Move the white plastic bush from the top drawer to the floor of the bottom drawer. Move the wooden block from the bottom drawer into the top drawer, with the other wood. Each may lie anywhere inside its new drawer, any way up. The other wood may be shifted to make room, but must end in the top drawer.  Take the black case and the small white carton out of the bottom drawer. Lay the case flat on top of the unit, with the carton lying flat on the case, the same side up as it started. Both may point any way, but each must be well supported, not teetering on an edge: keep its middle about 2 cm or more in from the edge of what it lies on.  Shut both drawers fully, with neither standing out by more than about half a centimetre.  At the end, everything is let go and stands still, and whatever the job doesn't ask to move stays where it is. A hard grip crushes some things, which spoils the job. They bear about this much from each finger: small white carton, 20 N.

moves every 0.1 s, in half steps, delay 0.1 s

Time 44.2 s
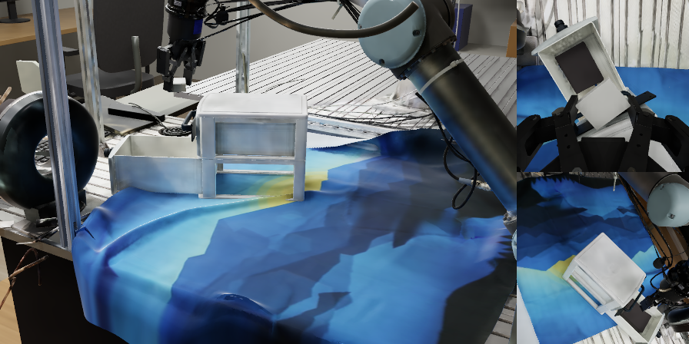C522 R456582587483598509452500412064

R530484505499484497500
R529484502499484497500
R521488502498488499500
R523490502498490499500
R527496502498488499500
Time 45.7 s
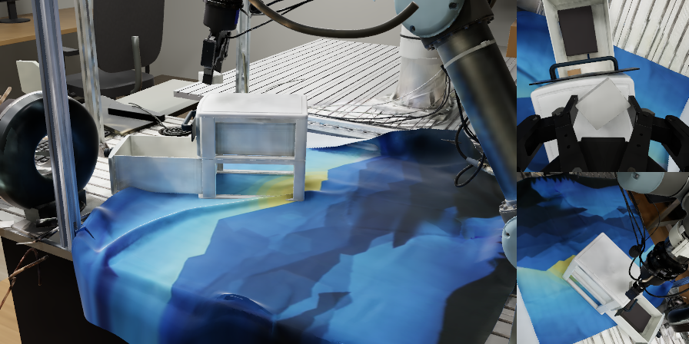C522 R475580588483599503484500401064

R519506501499492502500
R515510501499494502500
R514514503500494500500
R512512502500492500500
R512512502500494500500
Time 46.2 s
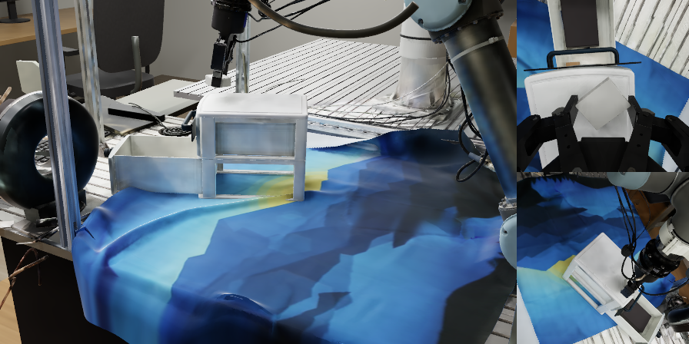C522 R478582588483599502489500401064

R510508502500494500500
R508508501
R506508502
R504510501
R502508501500498500500
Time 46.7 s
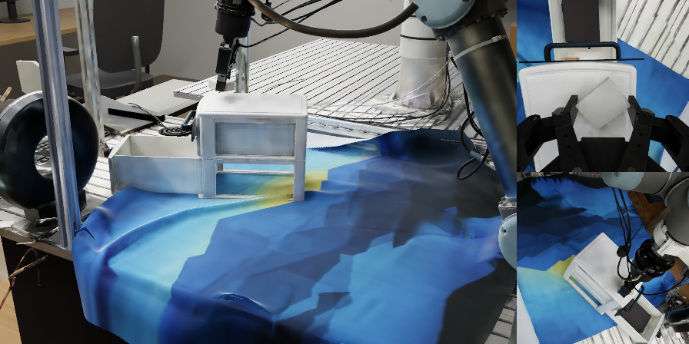C522 R479584588483599501492500400064

R502508501
R502506501
R501506503
R502506501
R502506501
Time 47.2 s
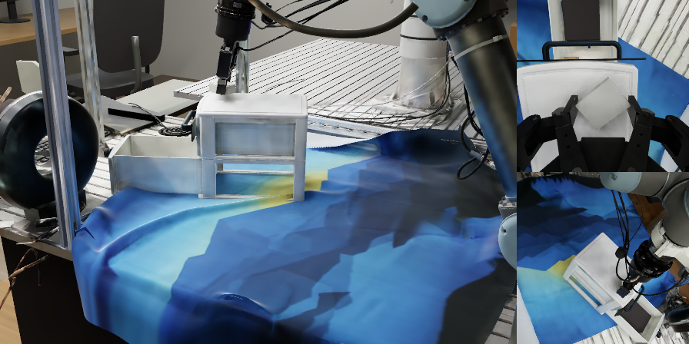C522 R480585588483599501493500400064

R502506501499498502500
R501504503
R502506501
R502506501
R502506501
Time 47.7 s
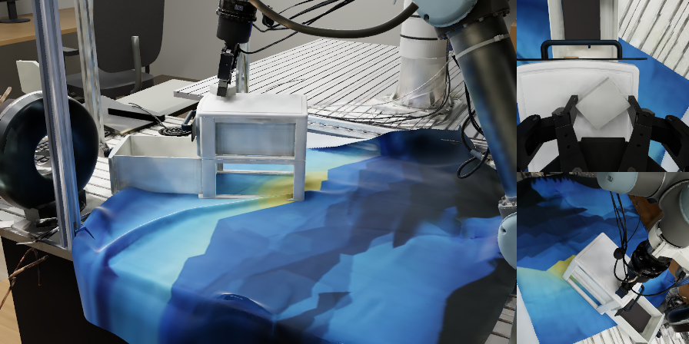C522 R480587588483598501494500400064

R501504503
R502504501500498500500
R502504501
hold
hold
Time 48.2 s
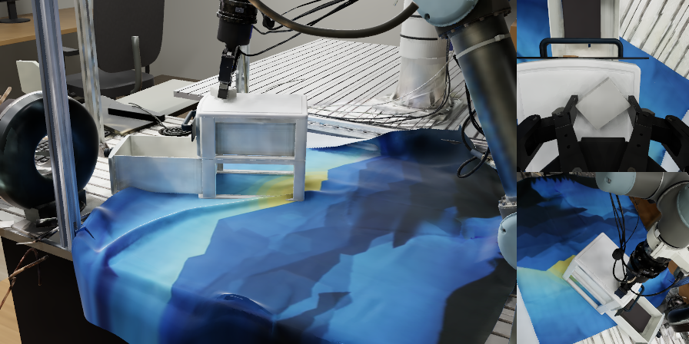C522 R480588588483598501494500400064

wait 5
R500502500
R500504500
R500504500500500500510
R500502500500500500510
R500500500500500500510
hold
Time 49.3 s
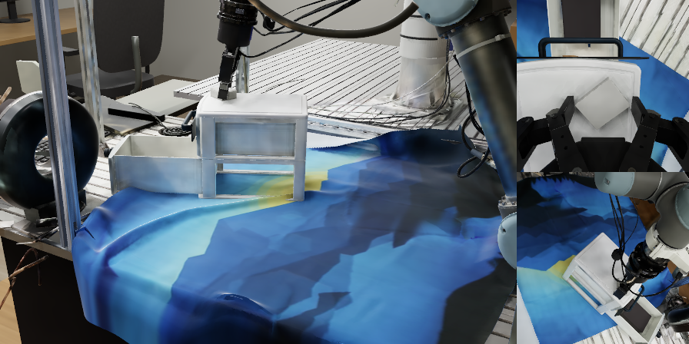C522 R480588588482598501494500400074

R496474499
R491446496501498498500
R478450496505492498514
R472478496510488497514
R470496495512484496513
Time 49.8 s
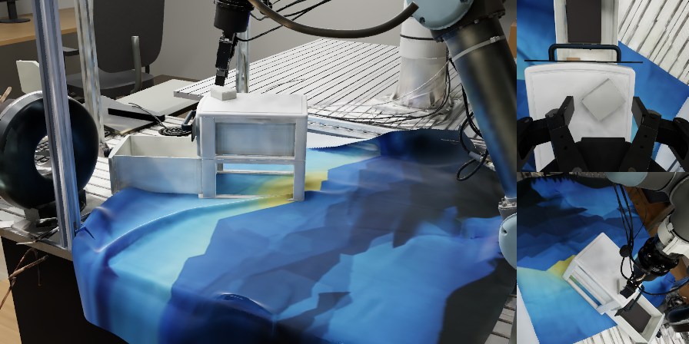C522 R477581587483599503498503400086

R469494497512484496500
R477498498508488497500
R477502498508488497500
R475506497508488497500
R472506496510486495500
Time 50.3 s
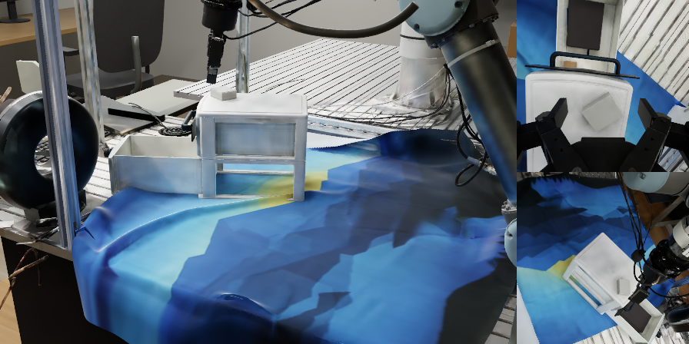C522 R471579587485598510510511401088

R475506497510488497500
R477506498510488497500
R479506498507488498500
R480508497508490497500
R482504497507492498500
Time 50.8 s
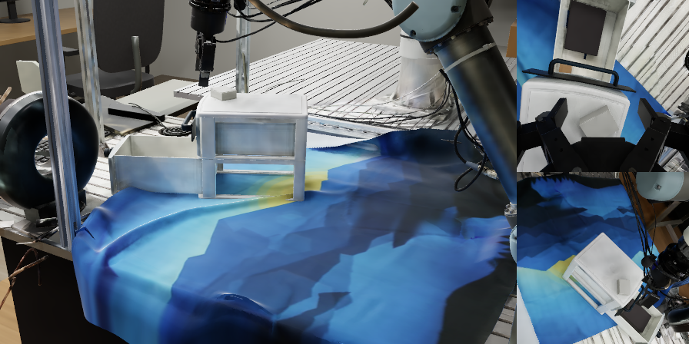C522 R466580586486598515519518403088

R484504498507492498500
R485504499505492498500
R485506499505492498500
R488506498505494498500
R489506500503496499500
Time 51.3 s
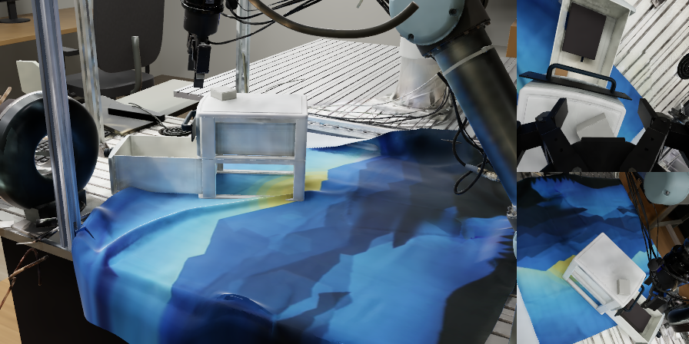C522 R463580586485597519525522406088

R490504498503496499500
R492504499503496499500
R493504497503496499500
R494504498503496499500
R492504499
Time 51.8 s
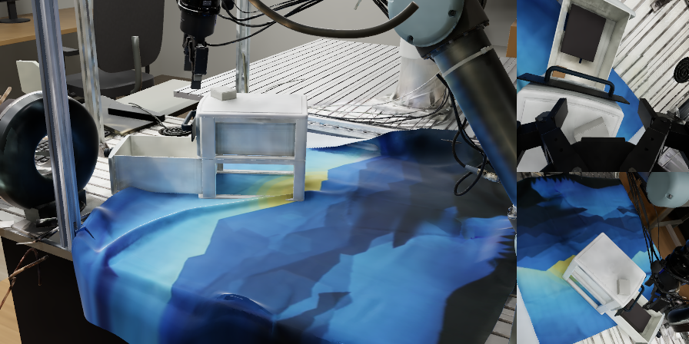C522 R462580586485597520527523407088

R492506499503496499500
R492504499
R494504500503496497500
R494504500
R494504498503496499500
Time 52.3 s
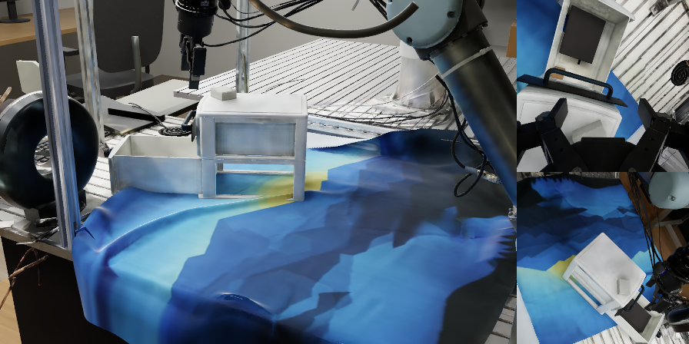C522 R461580586486597521530525408088

R494504498
R494504500503496499500
R492500499
R494504500503496499500
R496506499
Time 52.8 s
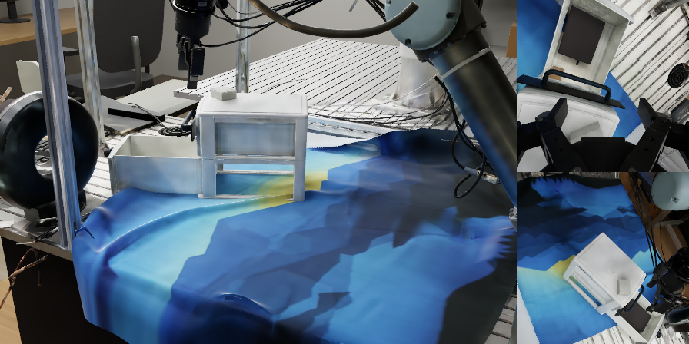C522 R459580586485596522532526409088

R498506499
hold
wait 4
R490506498506496496500
R479510498509492493500
R477512500512490492500
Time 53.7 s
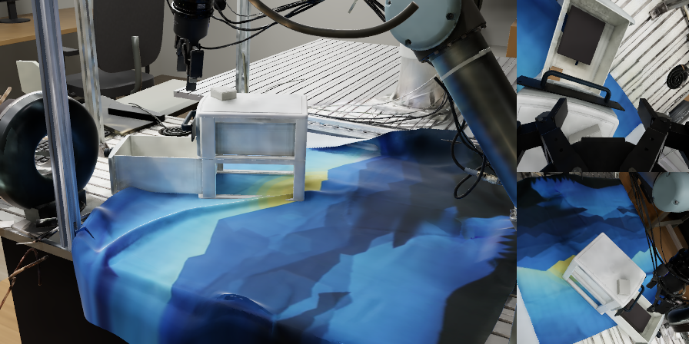C522 R457581585487596526536529411088

R477514500510490491500
R475514499512490492500
R471518498512488490500
R473518498514488490500
R473518498512488490500
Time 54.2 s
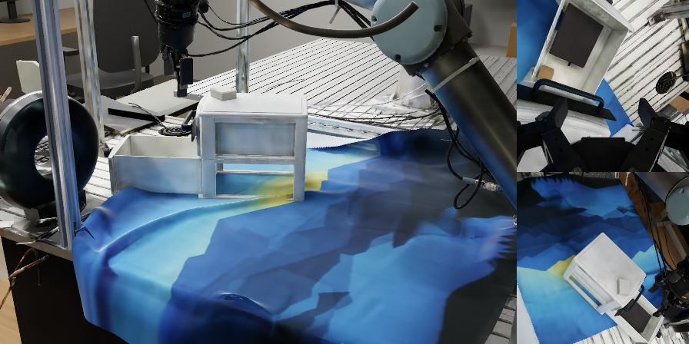C522 R451584585491593535545535418088

R473520498512488490500
R475522499513488488500
R475524497513488488500
R479526498513490488500
R484532496511492489500
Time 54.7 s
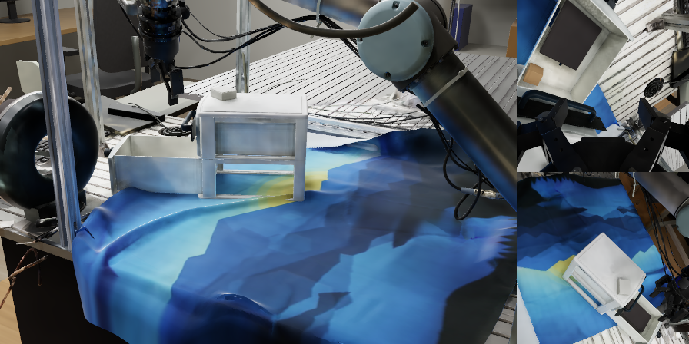C522 R446589584496590543555538426088

R489534496511492487500
R489534496511492487500
R491528496511492489500
R493528497508494490500
R497532497506496489500
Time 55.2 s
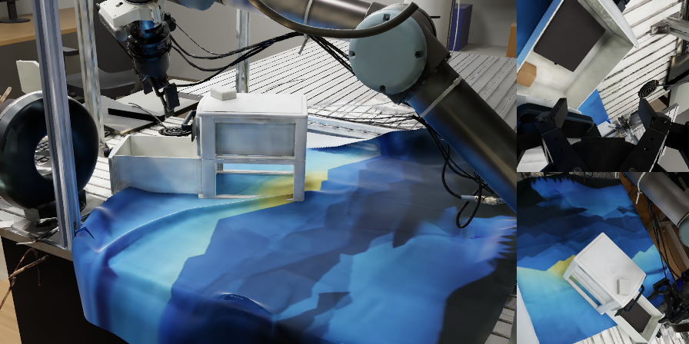C522 R444594584500587550562539432088

R497534497506496489500
R497534497508496490500
R495536496508496490500
R496538494507496488500
R500538496505496487500
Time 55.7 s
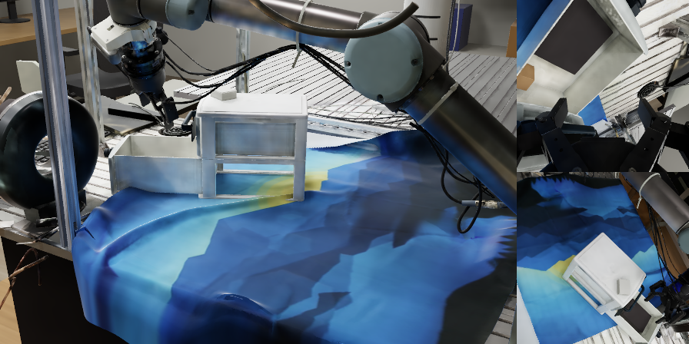C522 R443602583506583555567538436088

R501534498504496489500
R502536501504498491500
R501538498502498490500
R501538498502498488500
R501536498502496488500
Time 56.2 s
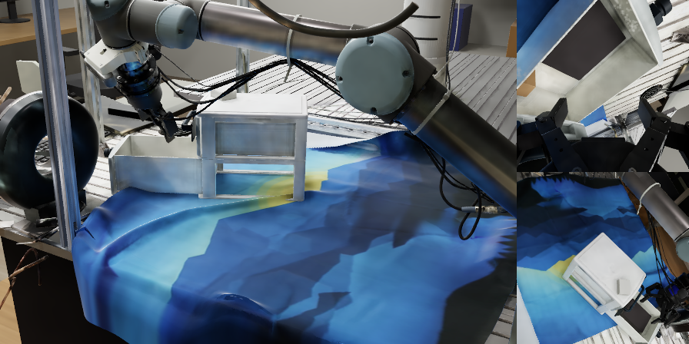C522 R443609582511581557571534439088

R500526500503498493500
R503524503500498496500
R505526510498498495500
R510532514494498493500
R509532516494498493500
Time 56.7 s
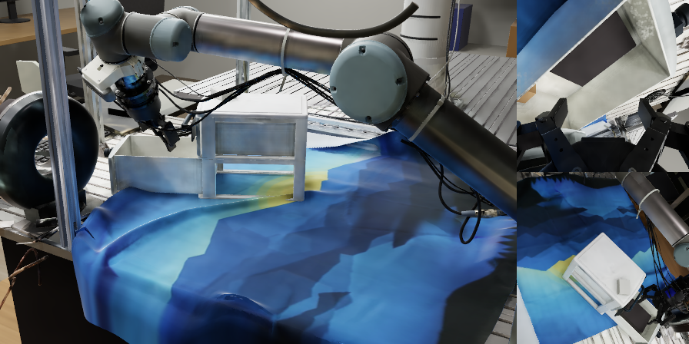C522 R444615584514581557574529440088

R508528512495500496500
R508526514496498494500
R510528514497498492500
R511534515495496490500
R509524510497498492500
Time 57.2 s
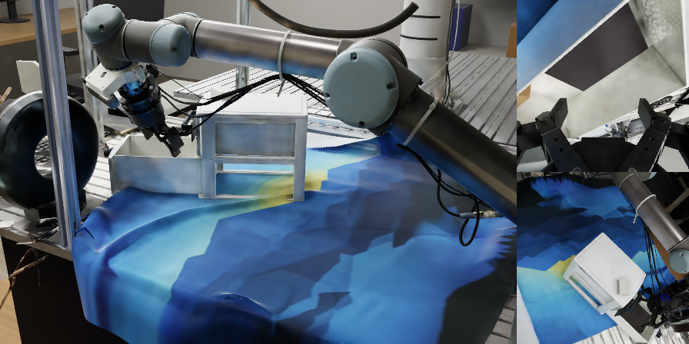C522 R445620586517582555577524440088

R512522509493498495500
R515524506493498497500
R513520505494498500500
R511514504493498502500
R510516502489498502500
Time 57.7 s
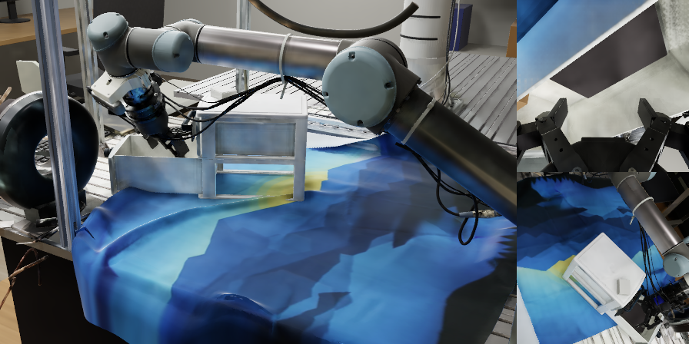C522 R448625588518584551578519441088

R510514502490498503500
R504514500488498504500
R502516501488496504500
R502520501483494504500
R502516501486494503500
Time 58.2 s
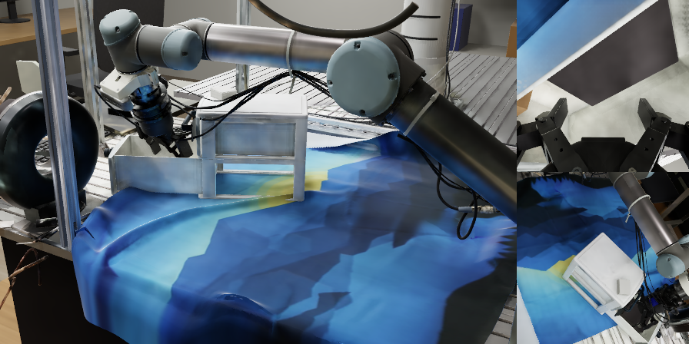C522 R449629587514589544579516441088

R499514502486494503500
R499514502489496502500
R499516502490496503500
R502510501494498500500
R499510502494496500500
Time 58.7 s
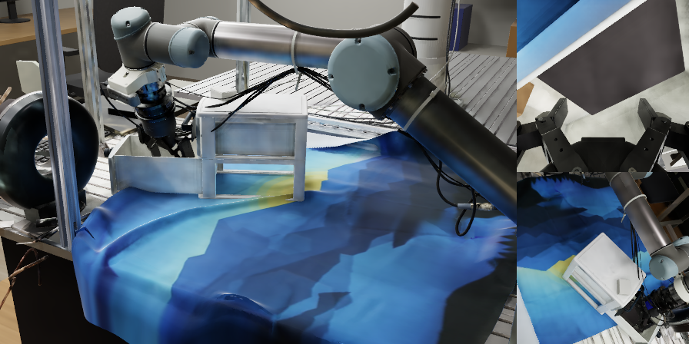C522 R449633587511593536581512443088

R499506502494496500500
R499516502494496500500
R501514503494496500500
R499512502494496500500
R499510502494496500500
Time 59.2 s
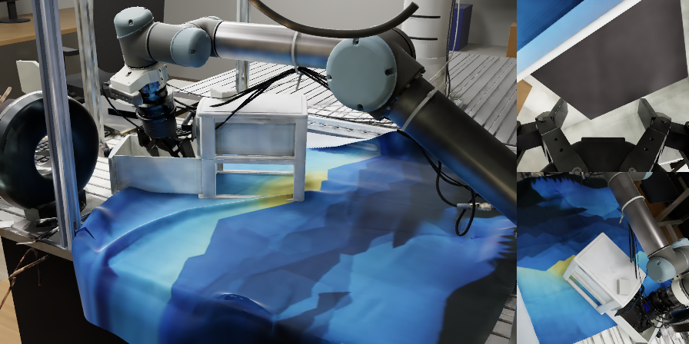C522 R448634588510594532583510445088

R499510502
R501510503496498499500
R502510501
R502510501496498500500
R500510500
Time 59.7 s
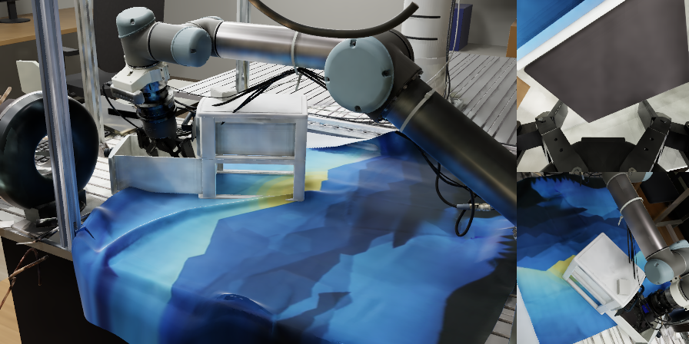C522 R448635588510595530584508446088

R499506502496498500500
R499502502496498500500
R499506502494498500500
R501510503
R499510502496498499500
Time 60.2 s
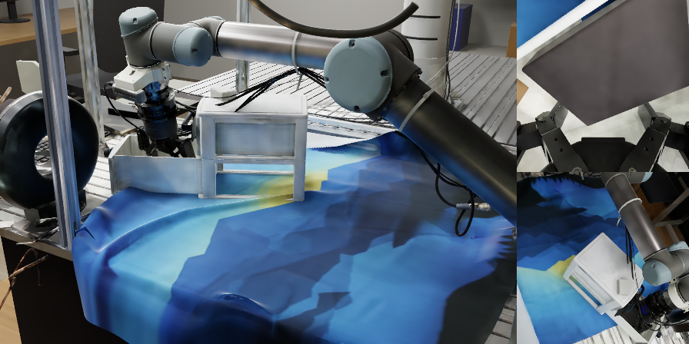C522 R448636588509596527585507447088

R502510501496498499500
R502510501
R502506501
R500504500
R500504500
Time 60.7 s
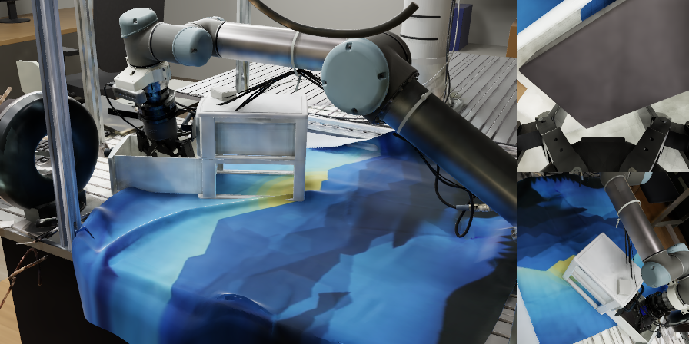C522 R448637588509596526585506448088

R502504501
hold
hold
R496500500499498502500
R491500501
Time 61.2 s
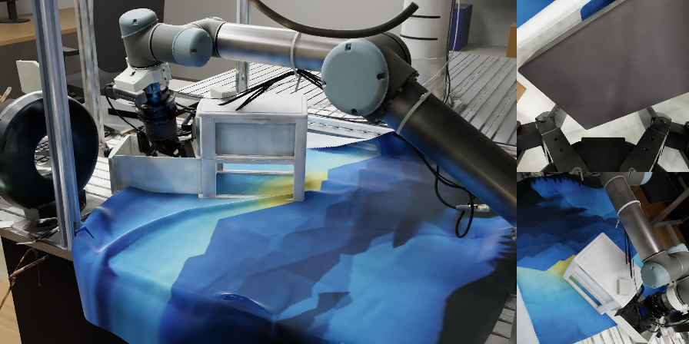C522 R448638588509596525585506448088

R489500500
R489496500501500503500
R492500499
R492500499499498502500
R492494499
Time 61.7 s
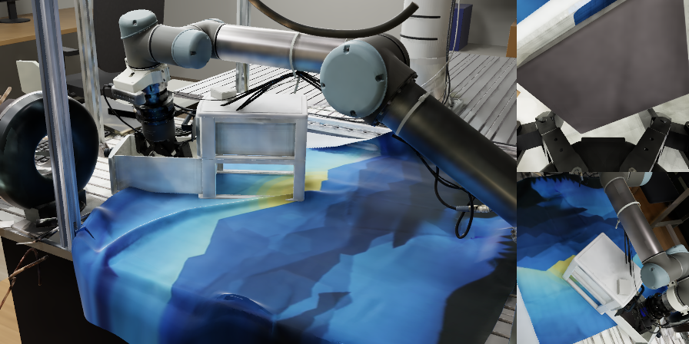C522 R445637588507596525586507449088

R494500498
R496500500501500503500
R494500500
R494500500
R492494499
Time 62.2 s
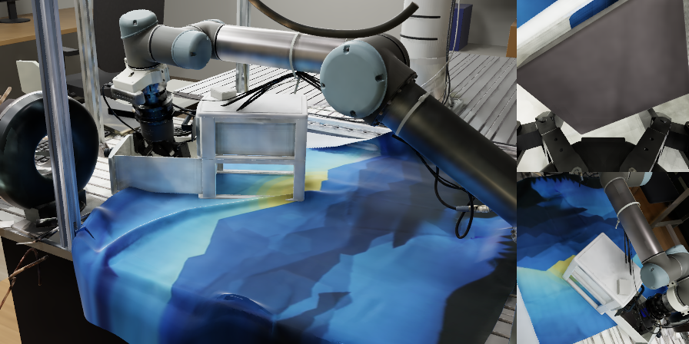C522 R444637589506596526586508449088

R494500498
R494500498499498502500
R494500500
R492500499
R493494502
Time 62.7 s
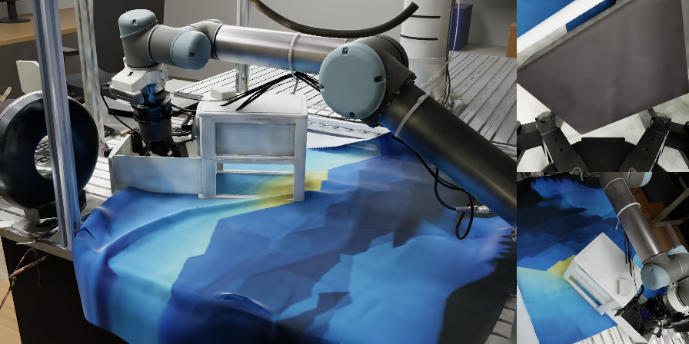C522 R443637588505597525586509450088

R496500500
hold
hold
hold
hold
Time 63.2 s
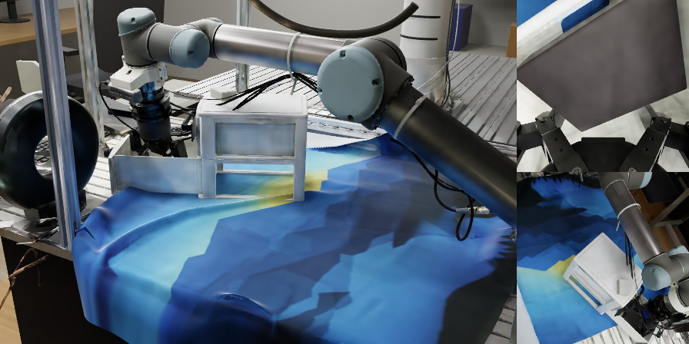C522 R443637589505597525586509450088

R488474498500496506500
R480446497500490511500
R469418497502490518500
R465410502502494518500
R459416501502496518500
R456420503502496518500
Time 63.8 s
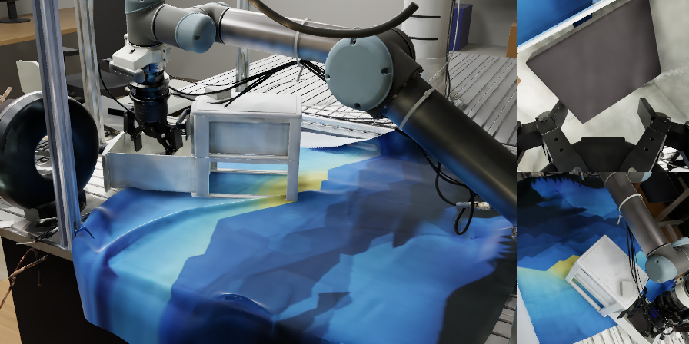C522 R436622588493596526587518455088

R452438501502496518500
R446438501501496520500
R467462502502496511500
R487490499
hold
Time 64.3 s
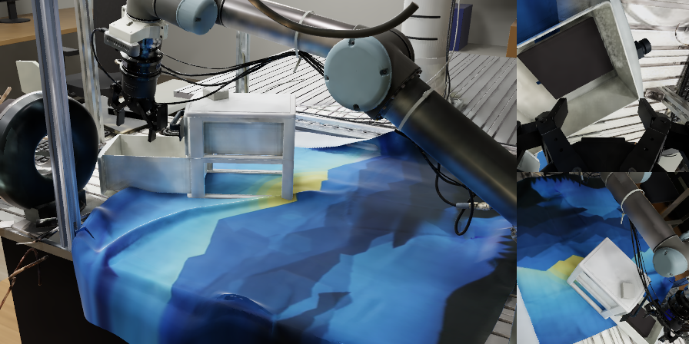C522 R428613588482595526586528457088

R500494500
R500492500
R500492500
R500496500
hold
